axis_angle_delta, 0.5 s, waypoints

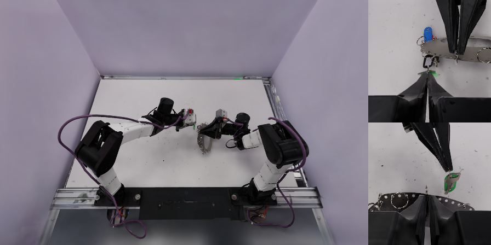R 293 -85 105, 14 99 -6, 99 -14 -6, 2. L 327 -34 119, 16 -90 -41, -96 -5 -27, 3. Camera -110 11 854, 52 -1 -86, -1 -100 0

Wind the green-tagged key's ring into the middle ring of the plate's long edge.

right position: 0.6 0.2 -0.4; rotation: -0.09 0.08 -0.99 2.6; gripper: 0.0
left position: -1.3 0.4 -1.7; rotation: -0.21 -0.36 -0.91 8.7; gripper: 0.0
